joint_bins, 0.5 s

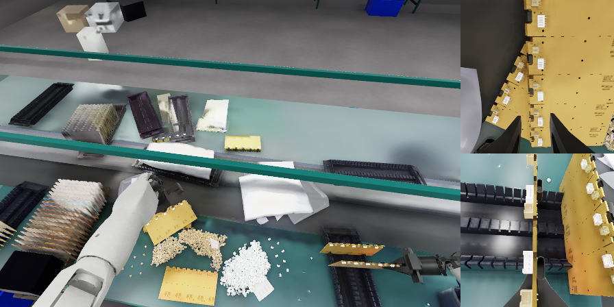R joints 4 -46 10 55 -6 43 73, 380 -485 97, 13 77 -62, 99 -6 13, 2. L joints 24 26 -28 -54 -38 35 59, 619 353 79, 9 3 -100, -83 -56 -9, 26. Torso joints -65. Base. Camera 158 60 965, 66 0 -76, 0 -100 0

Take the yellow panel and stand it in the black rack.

128 130 129 125 131 131 126 0 128 128 128 128 128 128 128 77 128 128 128 128
